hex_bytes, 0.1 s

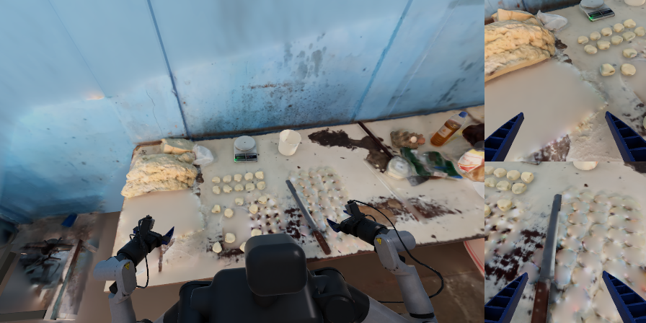R 422 1000 441, -31 67 67, 91 1 41, 94. L -395 976 395, 24 56 80, 95 2 -31, 102. Camera 1181, -2 79 62, 100 3 0

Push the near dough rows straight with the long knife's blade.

75A7A58317F376681B22F800800800800800800000
